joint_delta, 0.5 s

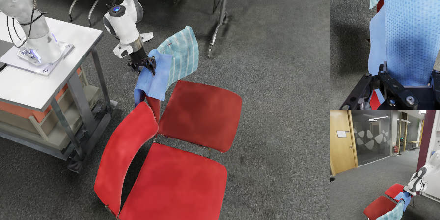R joints 16 25 -5 -137 47 181 47, 549 33 785, 32 2 -95, 93 15 32, 60. Camera 938 -782 1705, -21 56 -80, 94 35 0

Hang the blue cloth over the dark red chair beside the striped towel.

R403561616511495631476463
